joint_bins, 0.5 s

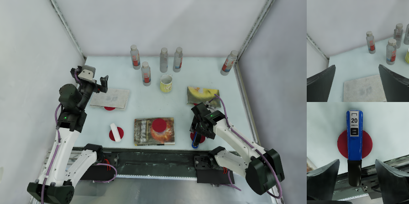R joints 28 59 37 -57 13 48, 145 -243 66, 28 -12 -95, -35 -94 2, 73. L joints -7 44 49 -4 5 14, 307 270 363, 98 -19 4, -18 -96 -23, 87. Camera -175 -24 950, 50 5 -86, 4 -100 -3

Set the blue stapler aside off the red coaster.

125 135 116 148 127 125 210 128 128 128 128 128 128 255
